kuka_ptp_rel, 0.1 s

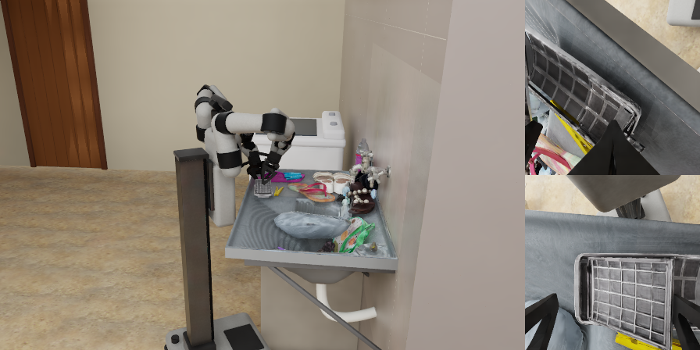R joints -98 61 -96 -133 16 -10 -82, 208 -69 72, -45 -1 -89, 35 91 -20, 90. L joints -98 69 -116 -137 -40 -20 -15, 229 20 24, 2 -60 -80, -1 80 -60, 0. Torso joints 678. Base. Camera -534 -1819 792, 36 87 -34, 92 -39 0

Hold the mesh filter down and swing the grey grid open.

R: PTP_REL {A1 -1.42, A2 2.68, A3 -0.14, A4 -0.06, A5 0.58, A6 -2.00, A7 -1.26}
R: GRIP(89.8)
L: PTP_REL {A1 0.05, A2 -0.10, A3 0.04, A4 -0.04, A5 0.06, A6 0.13, A7 -0.05}
